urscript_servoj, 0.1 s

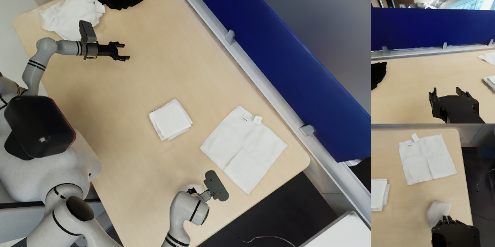R joints 10 66 -98 -105 -113 -89 210, 265 -388 146, 12 -2 -99, -13 -99 0, 9. L joints 2 -120 60 95 126 63 -129, 420 333 141, 78 -20 -59, -26 -96 -2, 64. Camera 235 -344 1069, 19 23 -96, 77 -63 0
servoj([0.1675, 1.1478, -1.7067, -1.8351, -1.9749, -1.5535, 3.6624]) # right
rq_move(220) # right
servoj([0.0435, -2.0909, 1.0438, 1.6508, 2.1984, 1.0934, -2.2518]) # left
rq_move(0) # left

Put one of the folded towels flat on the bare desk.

servoj([0.0123, 1.1692, -1.7029, -1.8582, -2.0448, -1.4316, 3.5877]) # right
rq_move(255) # right
